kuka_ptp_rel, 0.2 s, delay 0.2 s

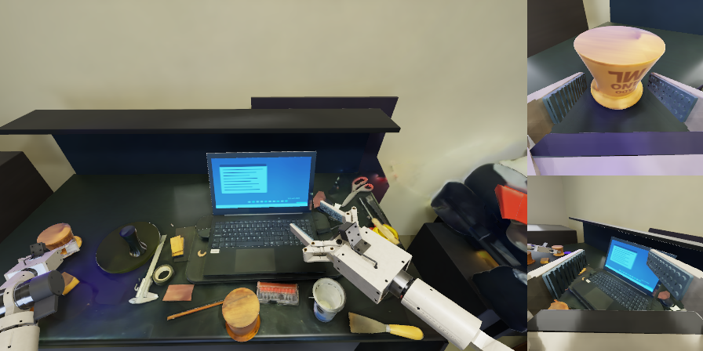R joints 127 -99 33 122 -20 -67 -160, 483 -96 326, 81 58 -10, 59 -80 14, 76. L joints -114 -106 64 -96 17 38 3, 624 650 41, 80 37 -47, 42 -91 0, 76. Base. Camera 168 -1 676, 79 -2 -61, -2 -100 0

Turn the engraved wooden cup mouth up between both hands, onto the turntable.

L: PTP_REL {A1 -1.44, A2 1.28, A3 -0.53, A4 3.87, A5 0.13, A6 -2.00, A7 -0.80}
L: GRIP(75.3)
